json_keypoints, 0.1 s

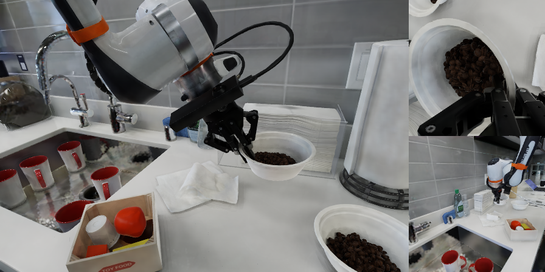R 488 -217 106, 16 -49 -86, -22 83 -52, 8. Camera 63 -337 358, 80 43 -42, 45 -89 -5
{"arm": {"points": [468.6, -158.4, 209.3, 491.0, -228.7, 113.7, 484.9, -205.6, 99.3]}}

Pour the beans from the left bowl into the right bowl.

{"arm": {"points": [467.9, -159.2, 209.4, 487.5, -229.2, 112.9, 481.1, -206.5, 99.0]}}
